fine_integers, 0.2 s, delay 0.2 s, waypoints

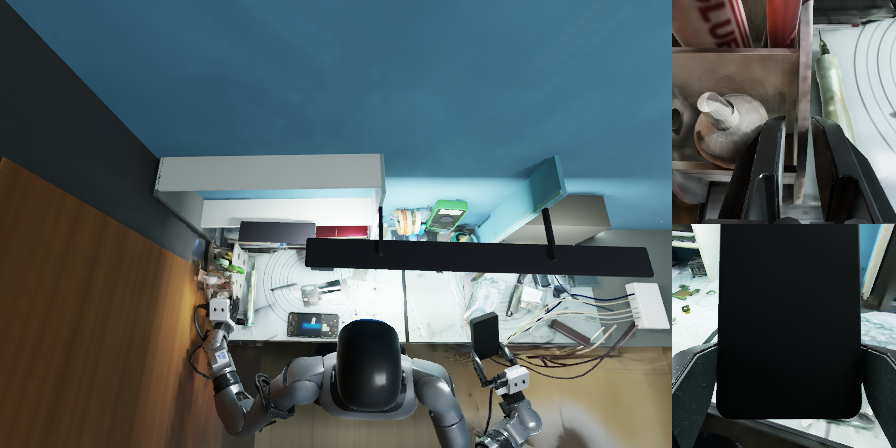R 61 -322 152, 92 32 -24, 32 -95 -4, 71. L 192 381 70, 83 -3 -56, -4 -100 0, 14. Camera 54 54 1105, 35 2 -94, 2 -100 -2
6085,-32213,15165,-22857,-3456,-17729,7059,19178,38066,7018,27531,-509,14682,1422

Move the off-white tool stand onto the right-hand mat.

6114,-32240,15188,-22906,-3443,-17655,5506,19895,37869,6188,27533,-661,14716,0
